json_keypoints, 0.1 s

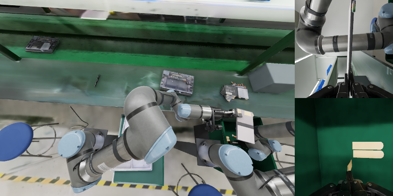R 79 -749 -279, 0 21 -98, 0 -98 -21, 1. L 212 -458 203, 0 -100 -1, 0 1 -100, 6. Camera 59 36 752, 35 2 -93, 9 -100 1
{"right": {"points": [79.8, -774.1, -161.9, 79.5, -738.7, -277.0, 79.4, -759.2, -281.4]}, "left": {"points": [211.9, -337.9, 203.8, 212.3, -457.8, 190.2, 212.3, -458.0, 215.8]}}

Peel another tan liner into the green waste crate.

{"right": {"points": [80.0, -774.4, -166.6, 79.6, -740.0, -282.1, 79.6, -759.6, -286.2]}, "left": {"points": [211.8, -337.9, 203.7, 212.3, -457.9, 193.0, 212.3, -458.0, 213.0]}}
